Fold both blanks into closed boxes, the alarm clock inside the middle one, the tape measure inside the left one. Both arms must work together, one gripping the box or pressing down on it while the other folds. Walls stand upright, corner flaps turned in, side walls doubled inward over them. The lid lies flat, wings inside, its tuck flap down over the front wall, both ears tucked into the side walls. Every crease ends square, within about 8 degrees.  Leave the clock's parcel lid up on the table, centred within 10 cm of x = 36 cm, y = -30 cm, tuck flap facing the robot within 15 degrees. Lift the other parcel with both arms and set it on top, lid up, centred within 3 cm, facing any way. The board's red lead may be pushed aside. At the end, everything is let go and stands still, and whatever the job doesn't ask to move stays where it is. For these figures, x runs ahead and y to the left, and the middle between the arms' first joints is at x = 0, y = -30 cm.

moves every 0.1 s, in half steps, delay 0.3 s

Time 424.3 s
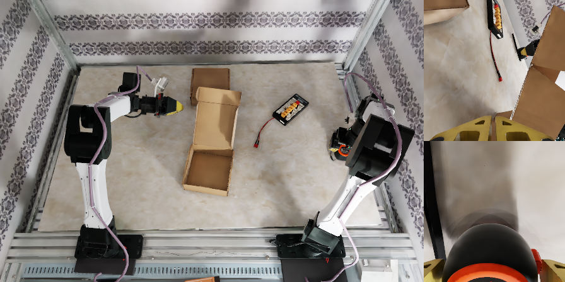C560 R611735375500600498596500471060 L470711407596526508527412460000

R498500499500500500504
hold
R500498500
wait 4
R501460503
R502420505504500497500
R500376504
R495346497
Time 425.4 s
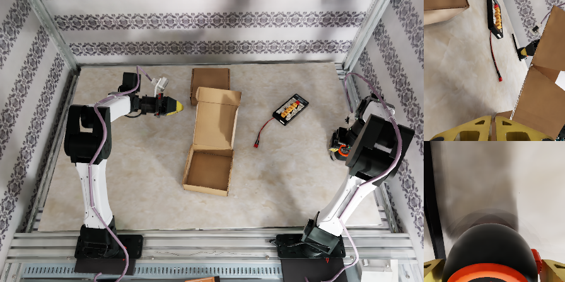C560 R611735375500600498596500471060 L470711407596526508527412460000

R451350481503494499500
R409370467499490502500
R385422452494488503500
R380462456491488504500
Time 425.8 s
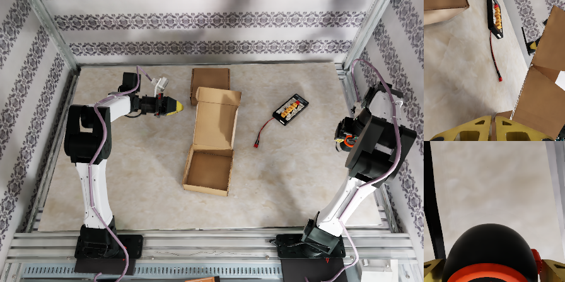C560 R613721379501600501596499471060 L470711407596526508527412460000

R393492454492492502500
R422500458494496503500
R425494467
R423484475503498499500
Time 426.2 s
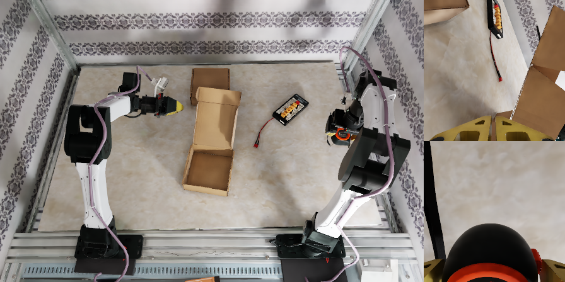C560 R598709375501600501597500477060 L470711407596526508527412460000

R408482473503494499500
R403482473504494500500
R407484471503496499500
R410486470503498499500
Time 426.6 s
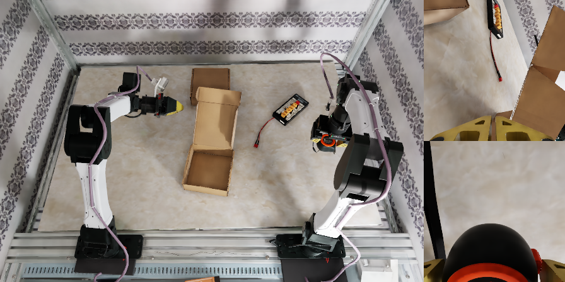C560 R585710371500600497598500480060 L470711407596526508527412460000

R408486469503498499500
R409486467502498501500
R411486466502498501500
R413486467502498501500
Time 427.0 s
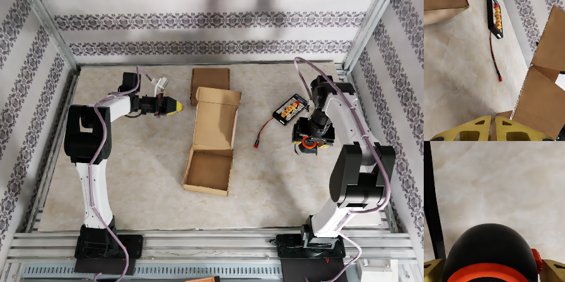C560 R568709368500600498599500486060 L470711407596526508527412460000

R412488464
R411488464500498500500
R442488469
R443488472
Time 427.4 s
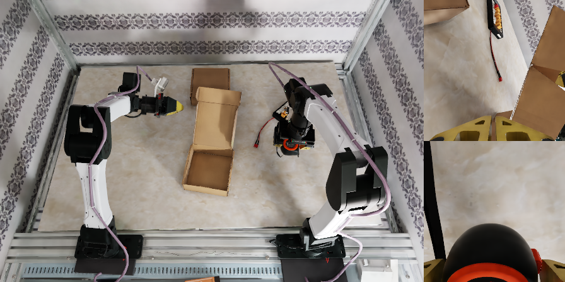C560 R555708366500600499599500489060 L470711407596526508527412460000

R436488475500500500500
R421488474
R438488480
R440494484498500499500
